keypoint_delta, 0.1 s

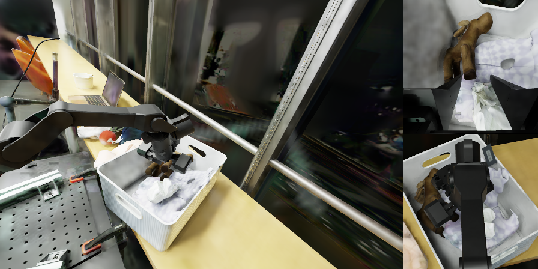R -39 423 471, 16 92 37, 93 -2 -36, 55. Camera 545, 11 48 87, 98 -22 0

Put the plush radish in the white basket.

R490465485503499506512495503
